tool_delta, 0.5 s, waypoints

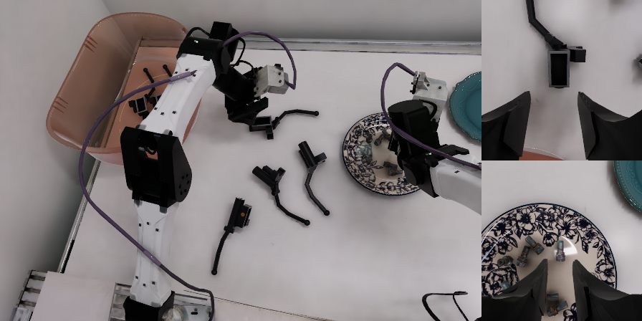R 244 794 402, 26 61 75, 95 -2 -32, 25. L -104 790 497, 48 88 2, 2 1 -100, 51. Camera 876, -15 90 42, 99 16 0

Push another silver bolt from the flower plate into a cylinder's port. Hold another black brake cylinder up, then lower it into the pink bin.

R500500500500500500499 L499504506497501499501
